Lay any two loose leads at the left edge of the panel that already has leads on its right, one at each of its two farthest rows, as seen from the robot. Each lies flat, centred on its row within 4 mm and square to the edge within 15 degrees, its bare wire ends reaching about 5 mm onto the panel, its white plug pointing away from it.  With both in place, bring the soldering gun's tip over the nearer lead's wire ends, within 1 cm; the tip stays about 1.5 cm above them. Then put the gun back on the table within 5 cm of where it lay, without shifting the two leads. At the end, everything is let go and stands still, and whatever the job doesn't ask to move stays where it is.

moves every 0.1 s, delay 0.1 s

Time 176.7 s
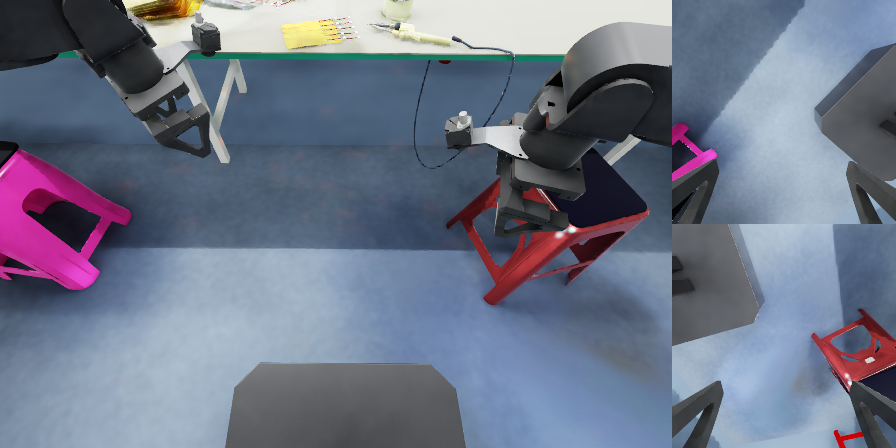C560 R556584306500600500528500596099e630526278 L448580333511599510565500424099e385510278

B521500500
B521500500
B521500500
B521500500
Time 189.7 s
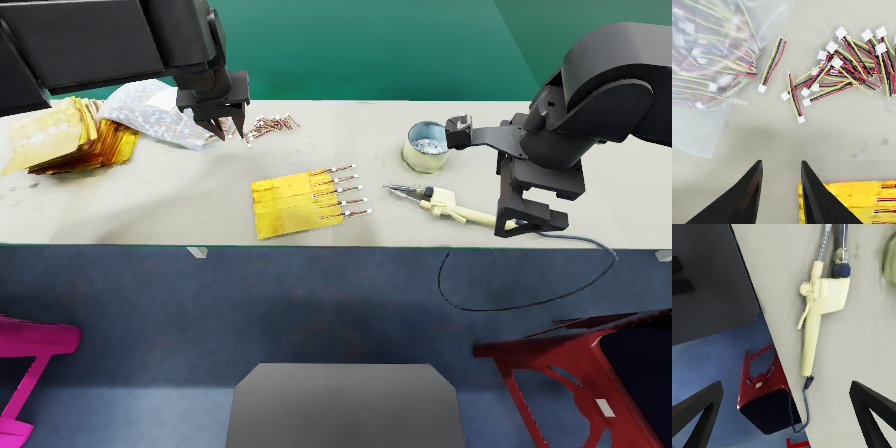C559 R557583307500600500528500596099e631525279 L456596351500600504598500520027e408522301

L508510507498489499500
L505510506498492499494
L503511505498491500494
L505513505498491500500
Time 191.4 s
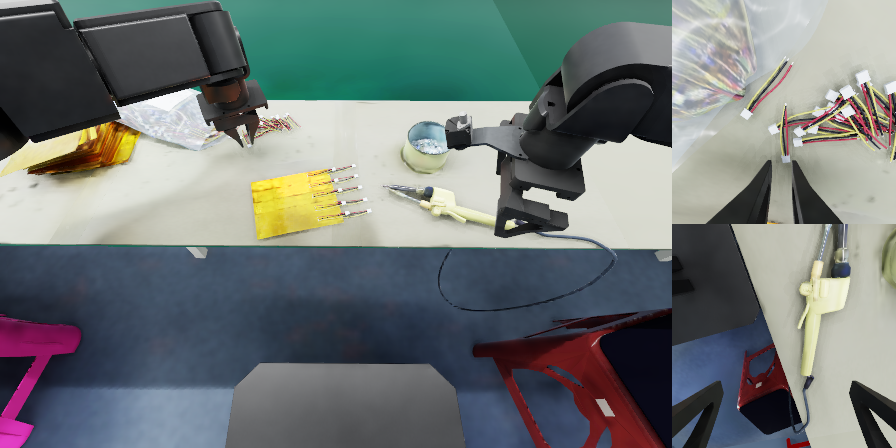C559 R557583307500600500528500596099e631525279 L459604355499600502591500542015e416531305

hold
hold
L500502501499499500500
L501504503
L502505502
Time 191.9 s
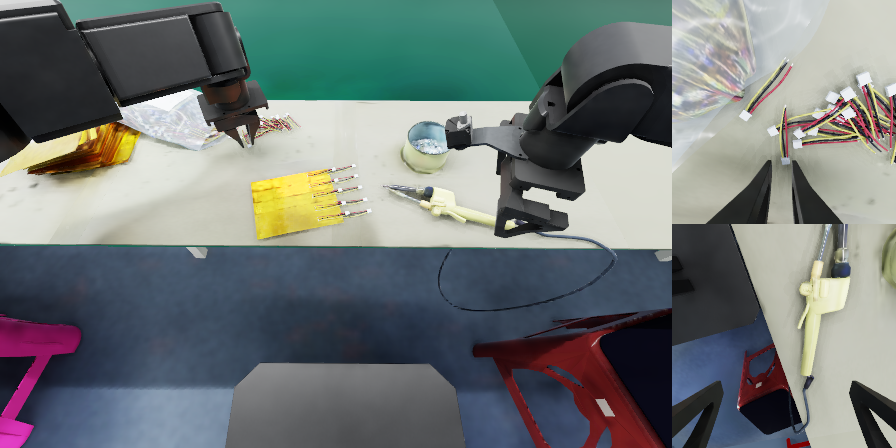C559 R557583307500600500528500596099e631525279 L459605356499600501591500542015e416531305

L501505500
L500503499
hold
hold
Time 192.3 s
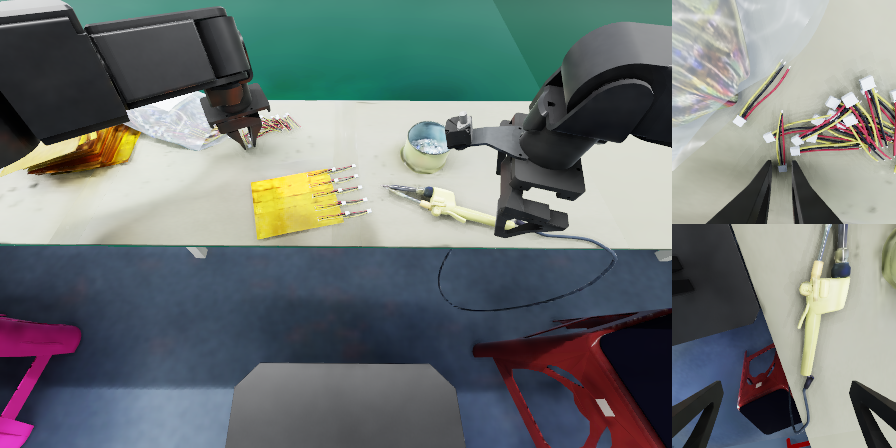C559 R557583307500600500528500596099e631525279 L460607356499600500590501543015e417532305

hold
L500501500
L500502500
L500503500
L501504500
L501505500
L501506499
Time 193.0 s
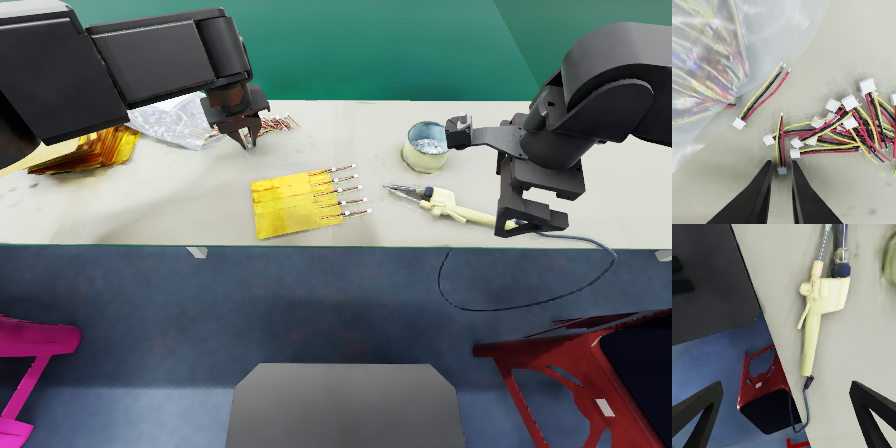C559 R557583307500600500528500596099e631525279 L460607356499600501590500543015e417533305

L500500500
hold
L500499500
L500497501
L500497501
L500498501501500500495
L500499500501500500495
L501498500500500500494
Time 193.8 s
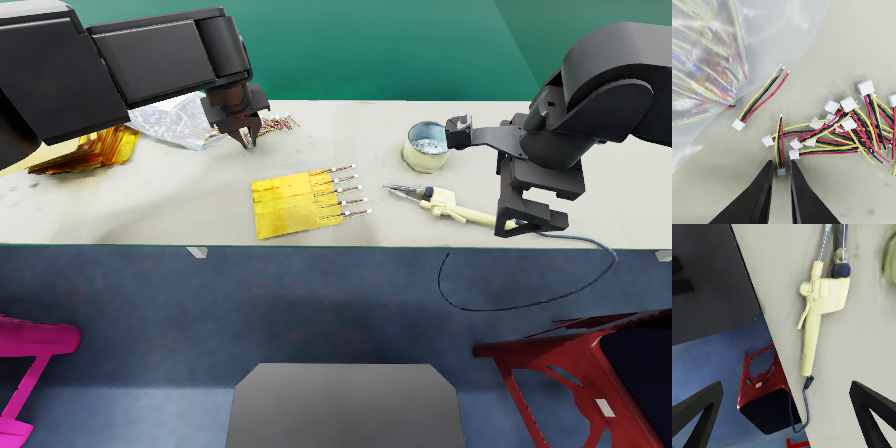C559 R557583307500600500528500596099e631525279 L460607356500600501590500543014e417533305

L500498500500501500495
L500499500501501500495
L500499499500500500495
L500500499500500500495
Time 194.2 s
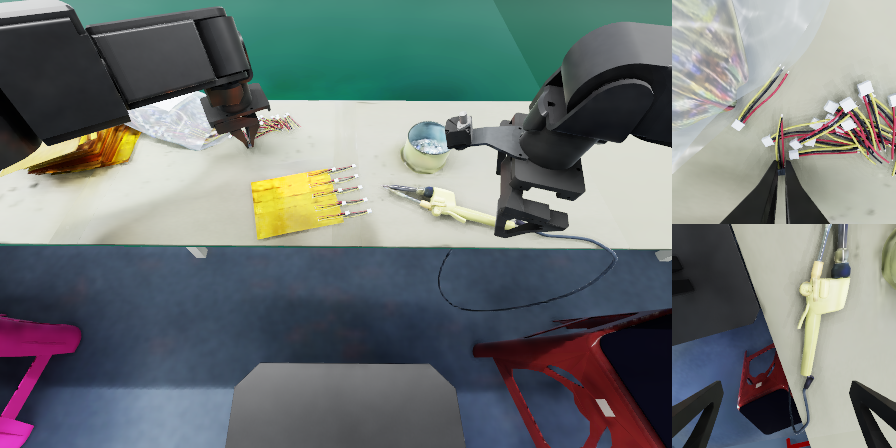C559 R557583307500600500528500596099e631525279 L460607357500600501590500543006e417533305

L500499500500500500495
L500495499500500500506
L500490500
L501486500
L500483502
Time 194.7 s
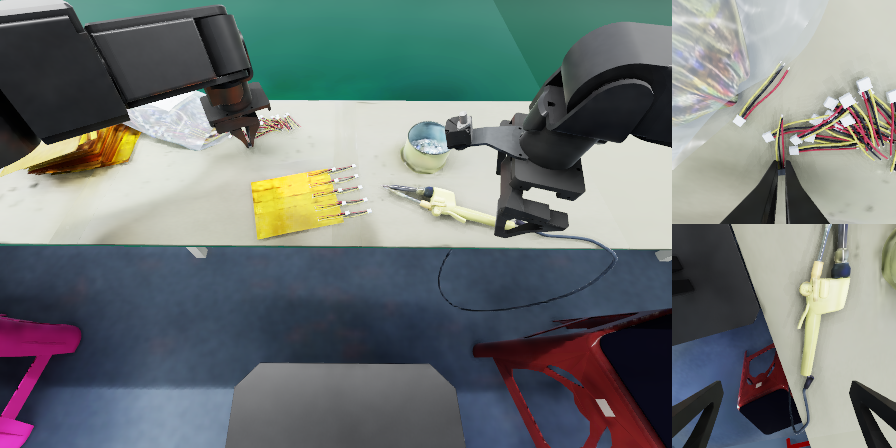C559 R557583307500600500528500596099e631525279 L460605356500600501590500543006e417532305

L499487499500504500500
L496490496500507500500
L493495492501512500500
L490497489501516501500
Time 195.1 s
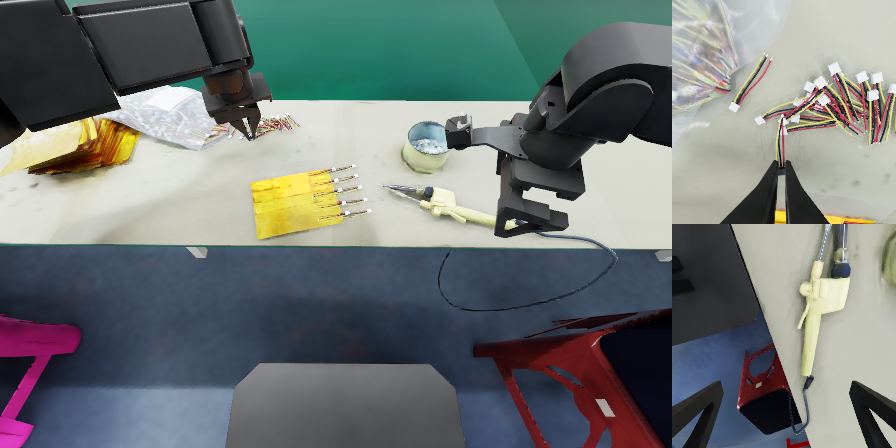C559 R557583307500600500528500596099e631525279 L462601356501600501594499535006e416528305

L490499487500518502500
L492498488500519501500
L492498488501519501500
L490498487501518501500
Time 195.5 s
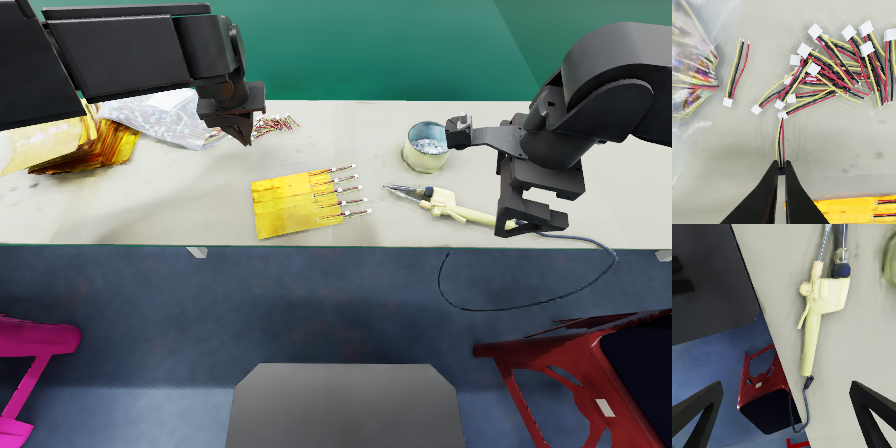C559 R557583307500600500528500596099e631525279 L461601352501600502600499509006e412525303

L491499486500518501500
L492499487500519501500
L492498488500519501500
L491498488501518501500
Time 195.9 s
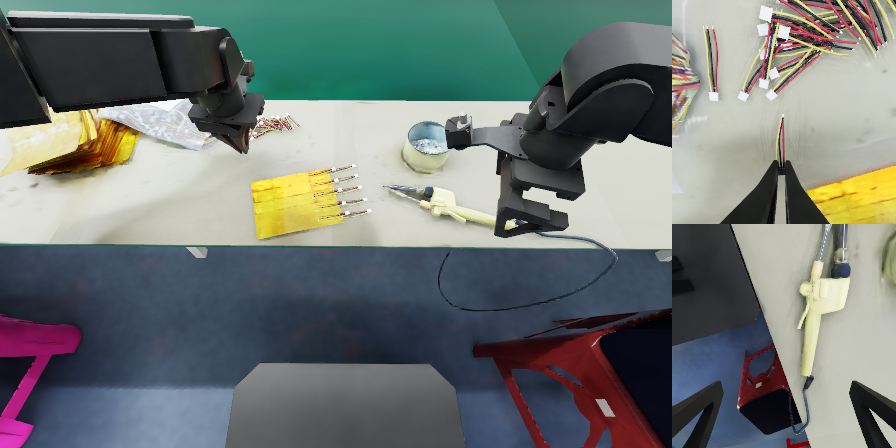C559 R557583307500600500528500596099e631525279 L460601347502600502598499480006e407522301

L491499488501517501500
L491499487500518500500
L492499487500518501500
L490498488501517501500
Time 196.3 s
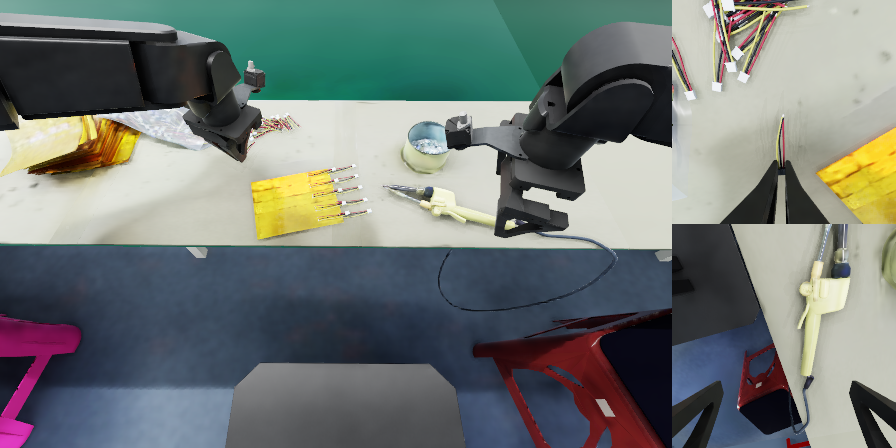C559 R557583307500600500528500596099e631525279 L459602343502600503589499454006e404519298

L492499488500518500500
L491499488500518501500
L491499489501517501500
L493498488501518500500
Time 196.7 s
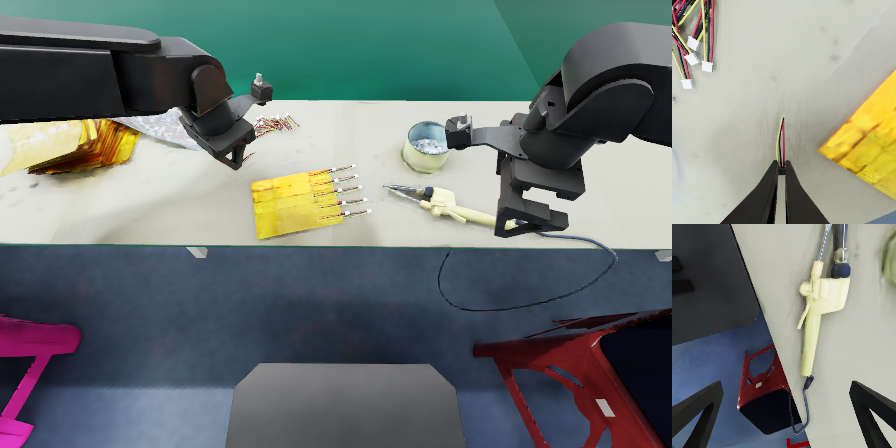C559 R557583307500600500528500596099e631525279 L458602338502600502572500431006e401517296

L492499488500518501500
L491499489500517501500
L492499490501517500500
L492499489501517500500
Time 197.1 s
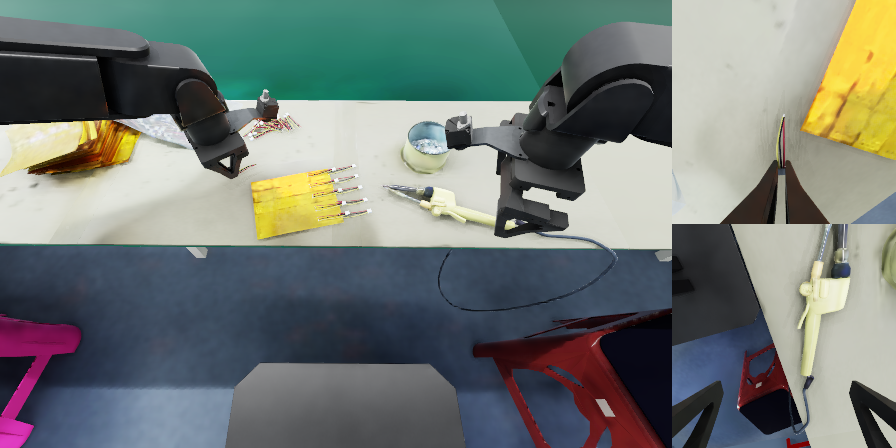C559 R557583307500600500528500596099e631525279 L457602333503600502550500413006e399515294

L492499488500517501500
L494499489500516500500
L495499494501508500500
L493502497501504501500
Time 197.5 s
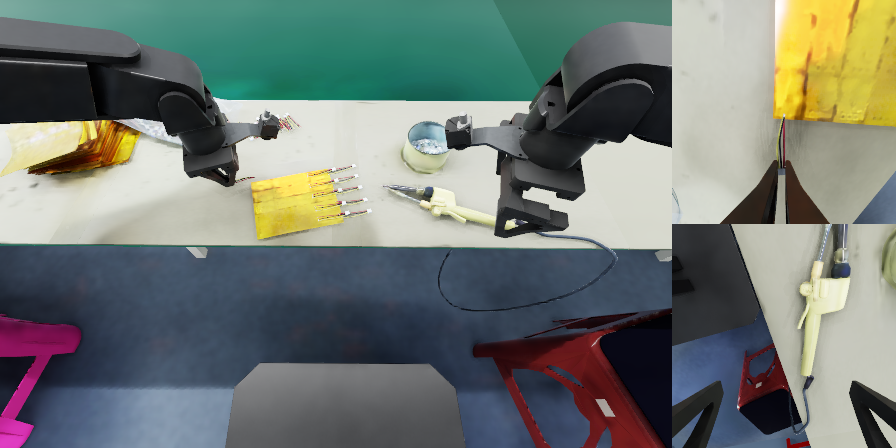C559 R557583307500600500528500596099e631525279 L456602329503600502528501404005e398514293

L494504496501505500500
L495504497500503500500
L494505498
L494508498
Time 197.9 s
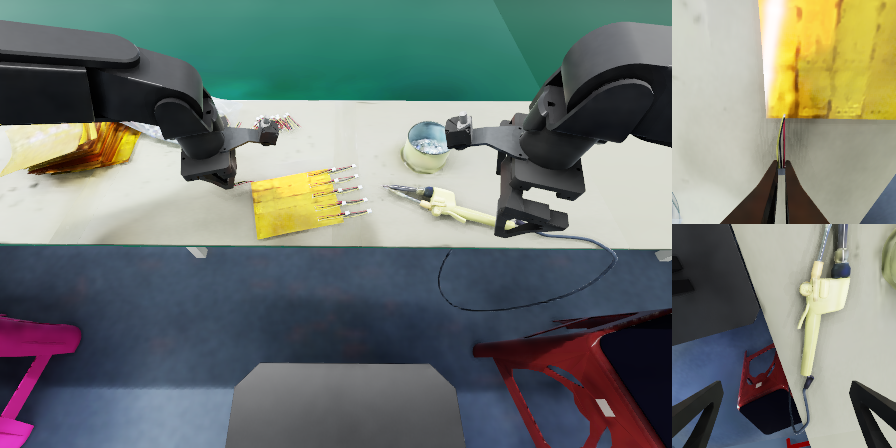C559 R557583307500600500528500596099e631525279 L456603329503600503522502402005e398514293

L495509499
L495509498
L495506499
L495503501
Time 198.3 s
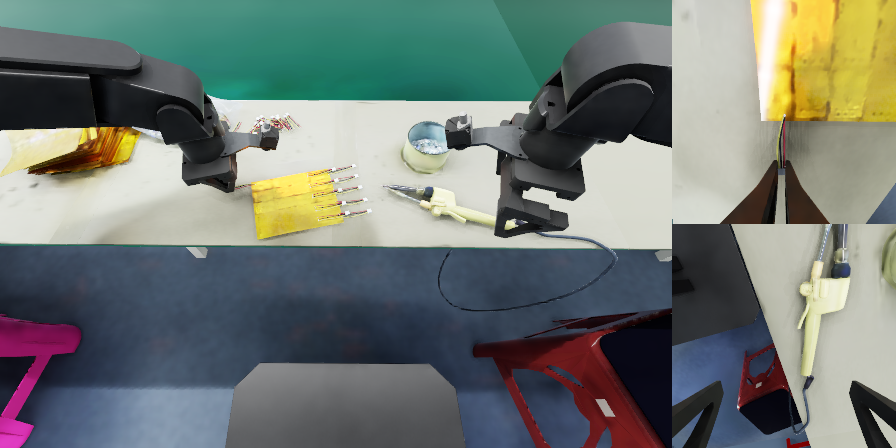C559 R557583307500600500528500596099e631525279 L456605328504600503521502402005e398515293

L495503501
L495503501
L495503501
L496503501
L496502501
L498501500
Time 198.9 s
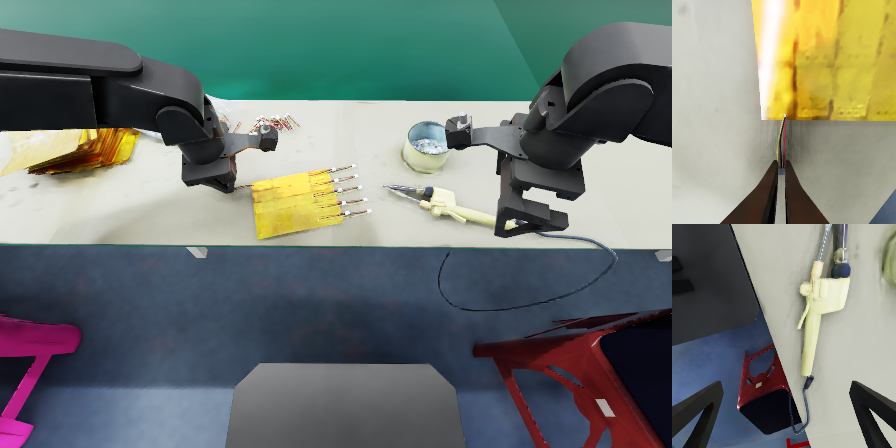C559 R557583307500600500528500596099e631525279 L456605328503600502522502402005e398515293

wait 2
L498501501
L498501503
L497501503
L499500502
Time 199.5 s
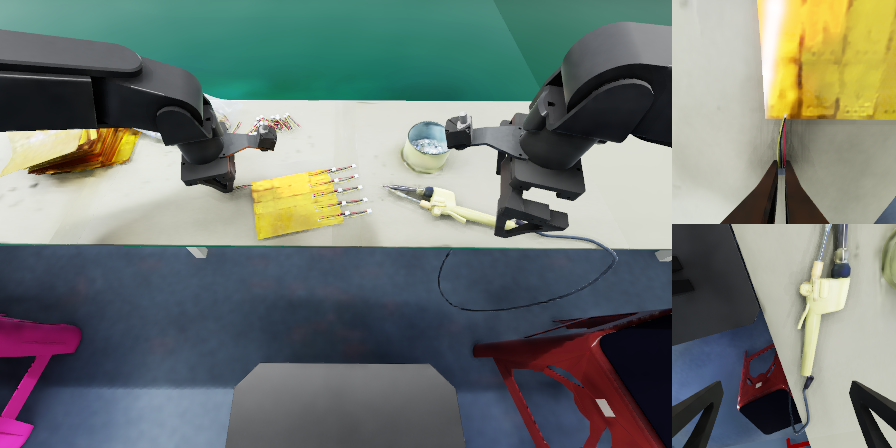C559 R557583307500600500528500596099e631525279 L455606329503600503522502403005e398515293

hold
hold
hold
L501500500500501500514
L501500500500501500508
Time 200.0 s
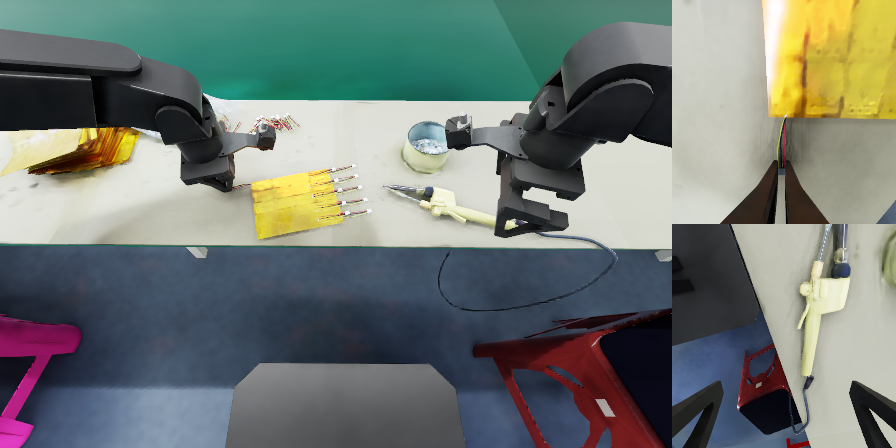C559 R557583307500600500528500596099e631525279 L454606329503600503522502403007e398515293

hold
hold
hold
hold
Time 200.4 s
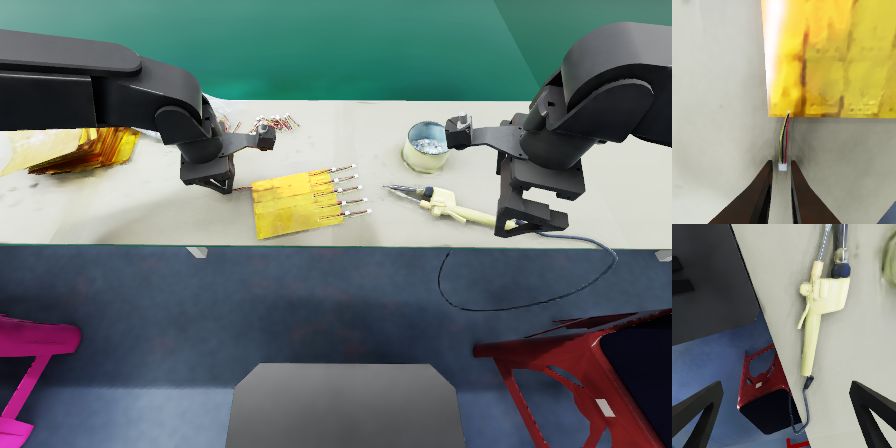C559 R557583307500600500528500596099e631525279 L454606329503600503522502402014e398515293

L500495500
L500491500
L501488501
L501485501500499499500
L500486507500494499500
L499489511501490500500
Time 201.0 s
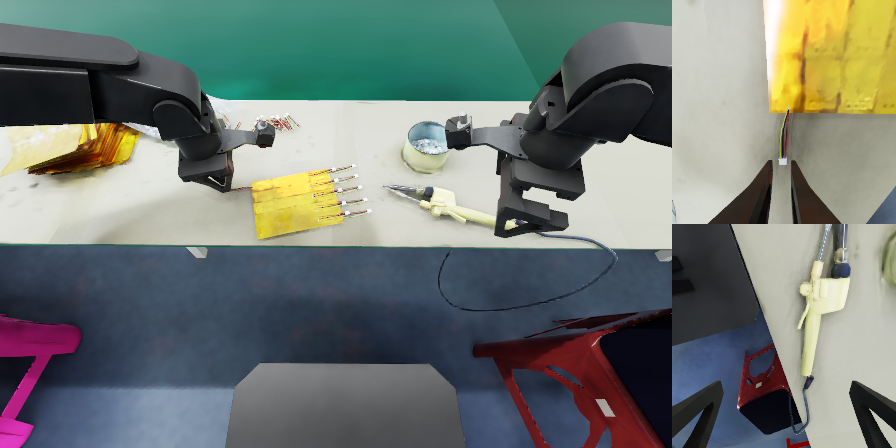C559 R557583307500600500528500596099e631525279 L454604329502600502522501403014e398514293

L498492518501485500500
L499493524501482499500
L499495528501481500500
L503496526500482500500
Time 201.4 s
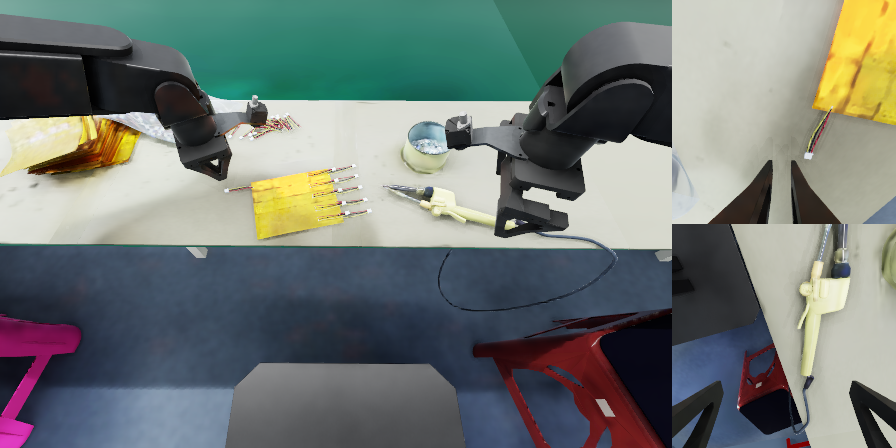C559 R557583307500600500528500596099e631525279 L451602336502600502545501411014e398514293

L505497524500482500500
L503499523500482500500
L502499524500482499500
L503499524500482499500
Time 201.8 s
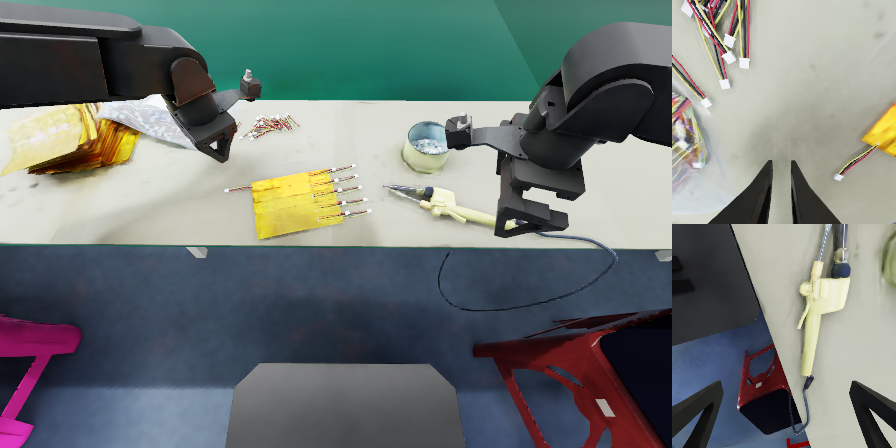C559 R557583307500600500528500596099e631525279 L450602345500600502568501427014e401515296

L503498524500482500500
L504498523499482499500
L505498524500482499500
L503498522500483500500
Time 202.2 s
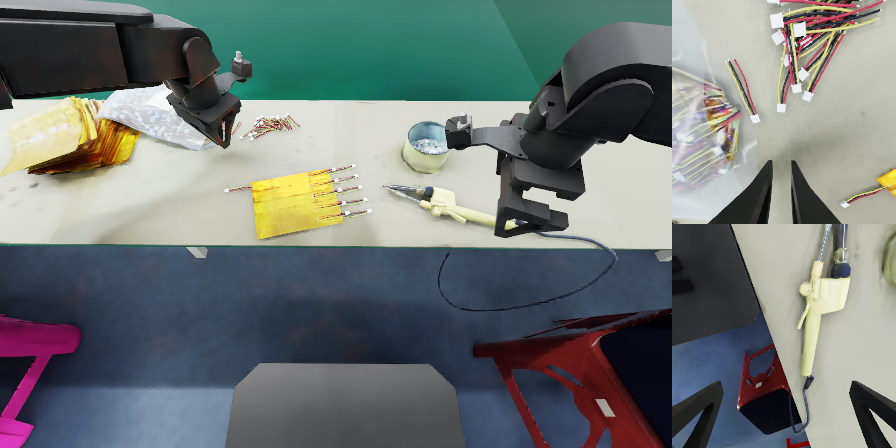C559 R557583307500600500528500596099e631525279 L450602352500600501584501445014e405517299

L505498515500489499500
L506499512500492499500
L505500511499492499500
L505500511500492499500
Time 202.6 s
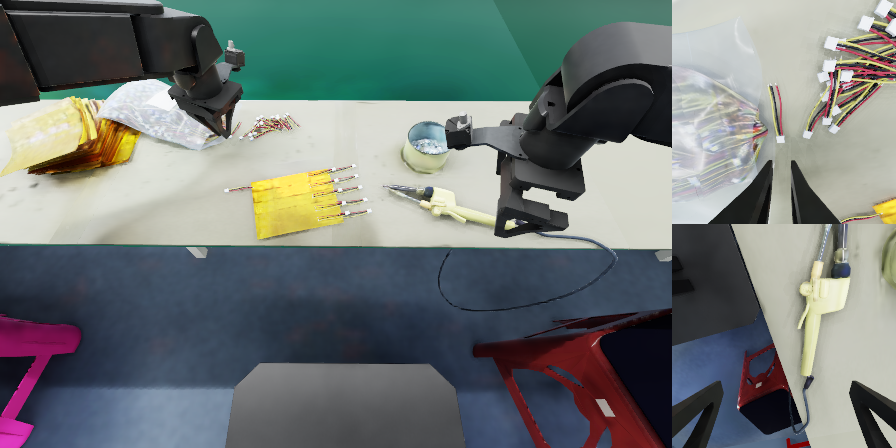C559 R557583306500600500528500596099e631525279 L449602359499600501592502462014e409518301

L505498510500494499500
L505501505500497498500
L506504504
L507506501499499499500
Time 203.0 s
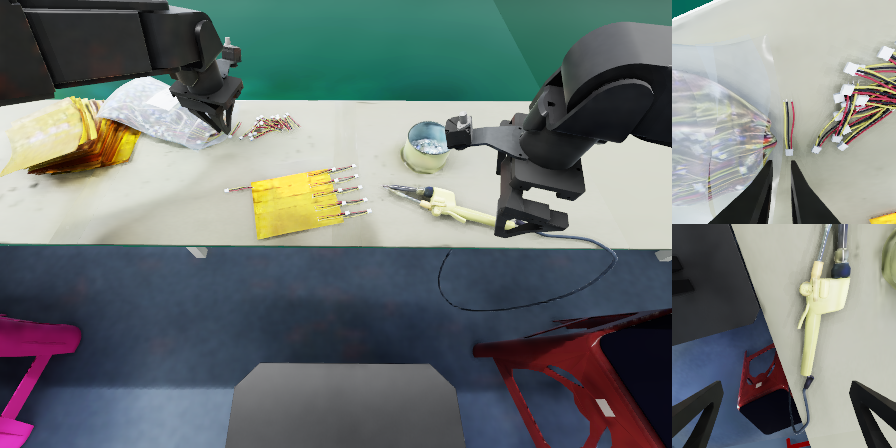C559 R557583306500600500528500596099e631525279 L448603362499600501595502470014e411520303

L507505501
L509502501
L507500500
L507499500
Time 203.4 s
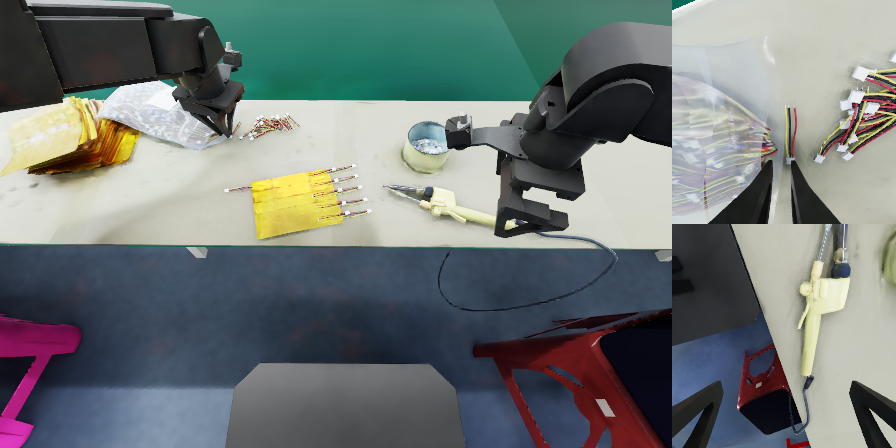C559 R557583306500600500528500596099e631525279 L448605362498600500596502471014e412521303

L507499500
L507499500
L507499500
L506499501
L505499501
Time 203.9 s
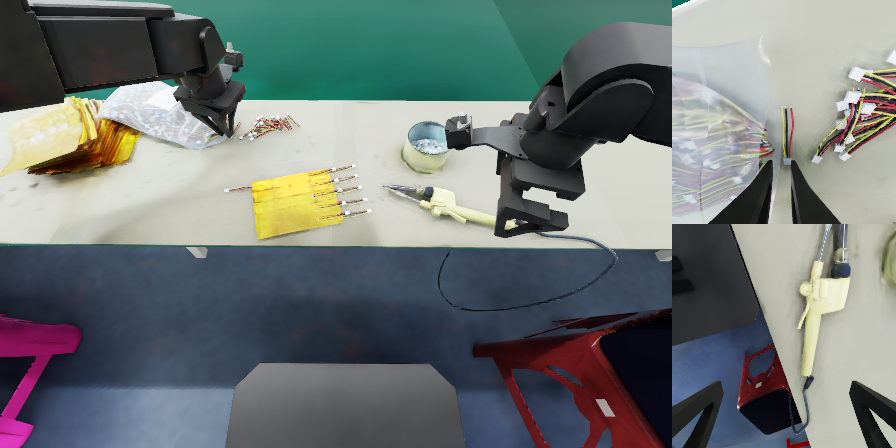C559 R557583306500600500528500596099e631525279 L448605362499600500596501471014e412521303

L502499500
hold
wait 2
L500501499500499499500
L500503497501498499500
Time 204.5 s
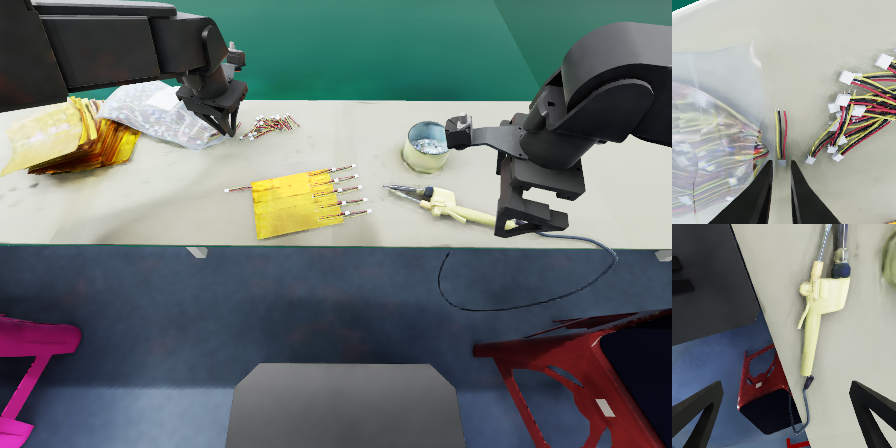C559 R557583306500600500528500596099e631525279 L450605362499600500596501471014e412521304

L499504497
L500504497
L500503497
L500503498
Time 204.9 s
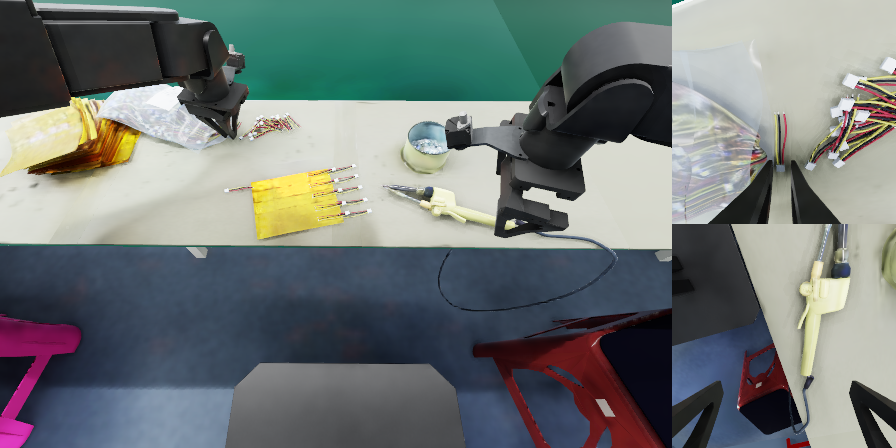C559 R557583306500600500528500596099e631525279 L450606362500600501596500473014e412522304

L500502498
L499502498
L499502498
L499502498
L499502498
L498502498
L499502498
L500501498
L500500500
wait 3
L499500500500500500495
L499500500500499500495
L499499500500499500495
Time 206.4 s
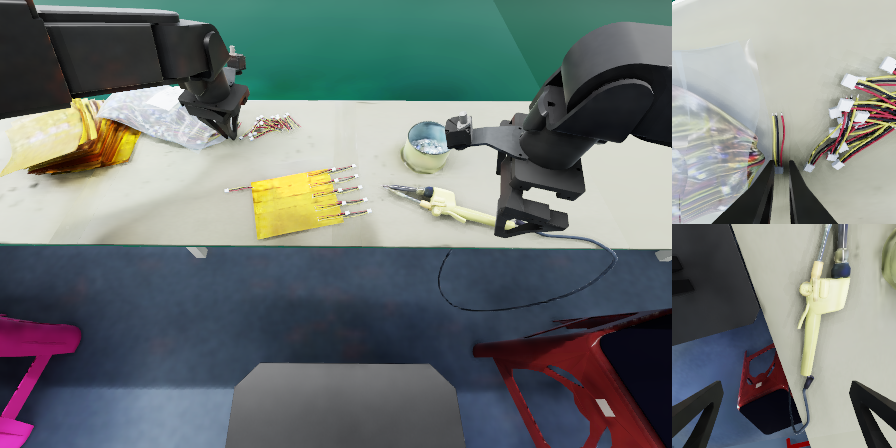C559 R557583307500600500528500596099e631525279 L450607362500600501596500473011e412522304

L500500500500500500495
L500500500500500500495
L500499501500500500495
L500499501500500500495
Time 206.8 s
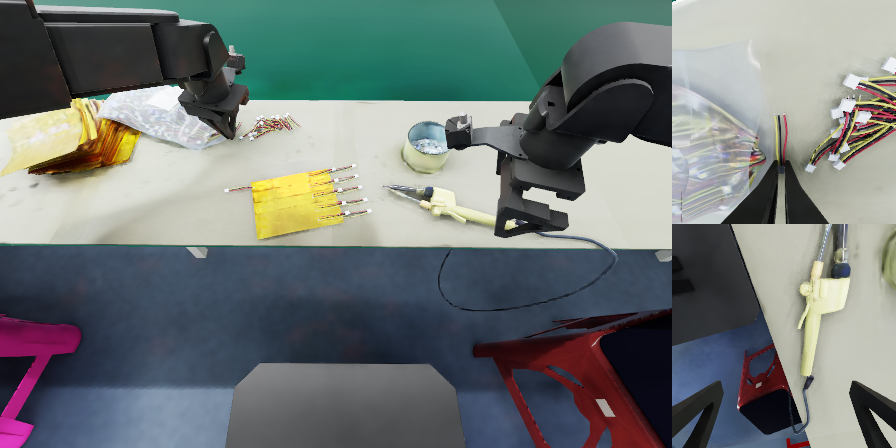C559 R557583307500600500528500596099e631525279 L450607362500600501596500473005e412522304

L500500501500500500495
L500495500500500500506
L500490500
L500485501
L500482501
L500481499502503499500
L499482496502506499500
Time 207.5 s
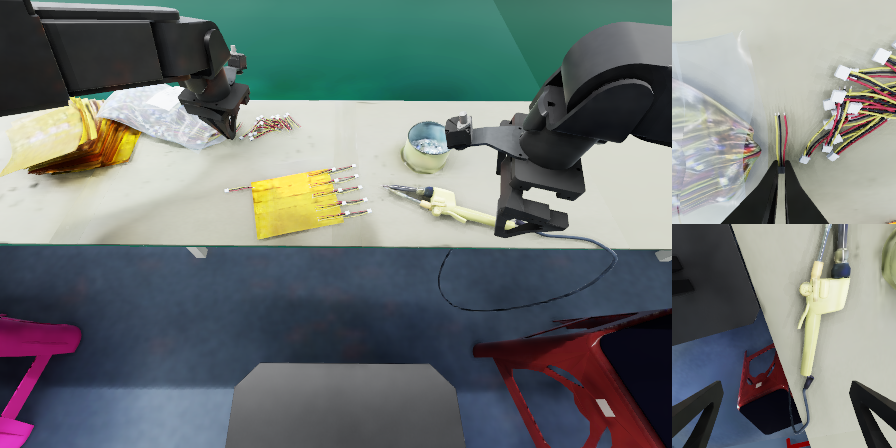C559 R557583306500600500528500596099e631525279 L451606361500600500596500472005e412522303

L500488486502512499500
L501491480503517500500
L502493475502519500500
L502494474501520499500
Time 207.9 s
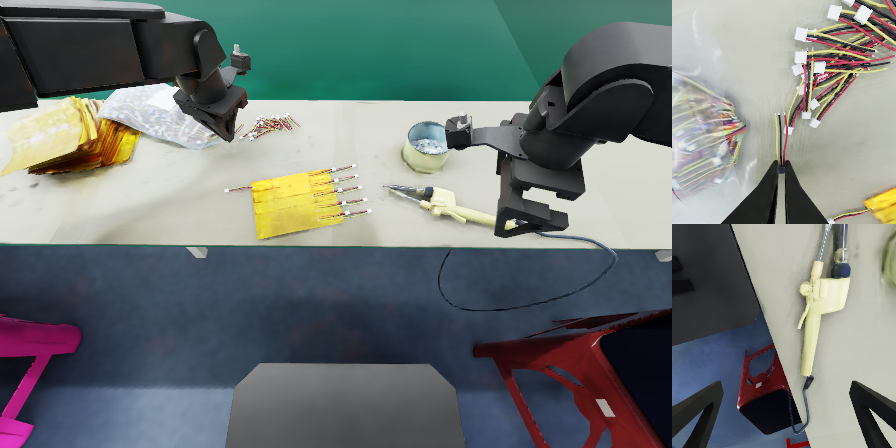C559 R557583307500600500528500596099e631525279 L452603355502600501589499455005e407519300

L503494475502520499500
L501494475502519499500
L502494474502519499500
L502494475502519500500
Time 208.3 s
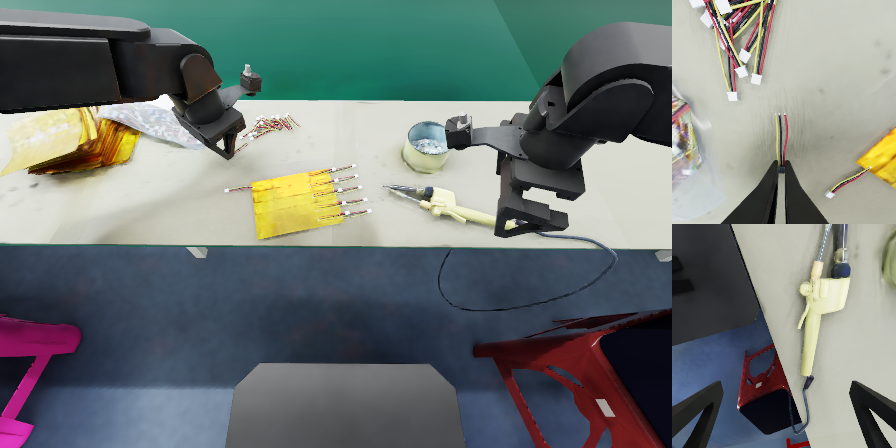C559 R557583307500600500528500596099e631525279 L453603345504600502573498432005e401518296

L502493475502519499500
L502494475502519499500
L501494475502518499500
L502495476502518499500
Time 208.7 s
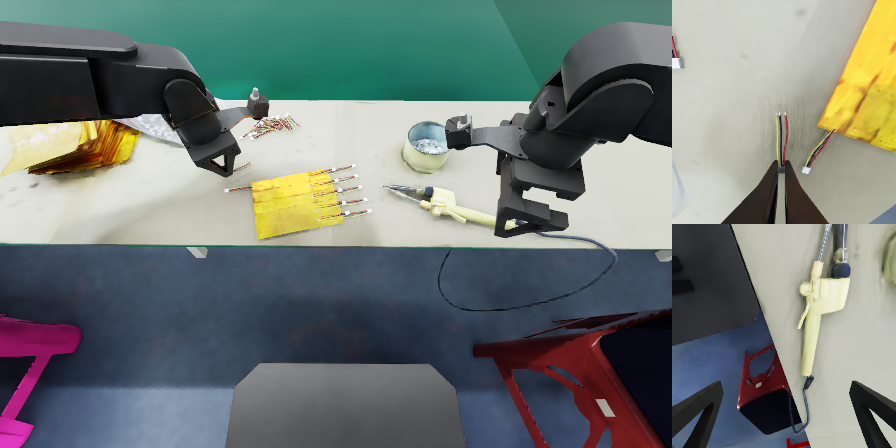C559 R557583307500600500528500596099e631525279 L454603334506600502551499414005e397516293

L501494485502511500500
L500495488501509500500
L500495488502511500500
L499495487502510499500
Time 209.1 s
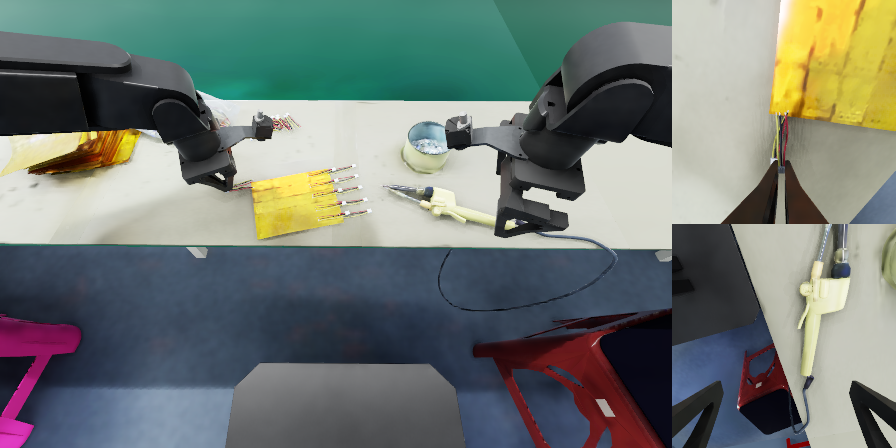C559 R557583307500600500528500596099e631525279 L456603327507600502534499406005e395515291

L499495493501506499500
L498497497502504500500
L499499498502504500500
L499500495501504500500
